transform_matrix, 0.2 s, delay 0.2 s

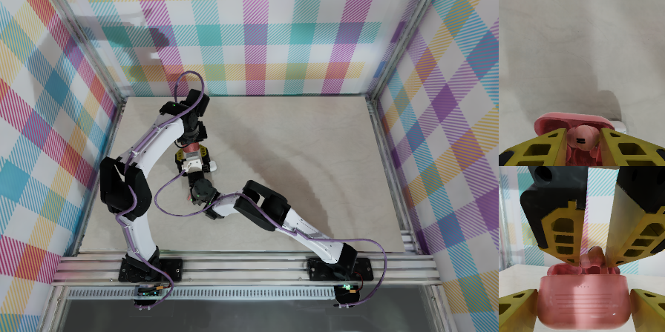R 389 192 129, 95 21 23, 21 -98 1, 60. L 422 190 157, 39 17 -90, 27 -96 -7, 22. Camera -150 -24 942, 50 1 -87, 0 -100 -1
right matrix: -0.229 0.214 0.949 0.389 -0.042 -0.977 0.210 0.192 0.972 0.008 0.233 0.129; gripper: 0.060
left matrix: 0.878 0.274 0.393 0.422 0.222 -0.959 0.173 0.190 0.425 -0.065 -0.903 0.157; gripper: 0.022

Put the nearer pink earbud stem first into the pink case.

right matrix: -0.230 0.214 0.949 0.389 -0.042 -0.977 0.210 0.192 0.972 0.008 0.233 0.129; gripper: 0.019
left matrix: 0.874 0.281 0.396 0.421 0.231 -0.958 0.170 0.186 0.428 -0.057 -0.902 0.157; gripper: 0.019
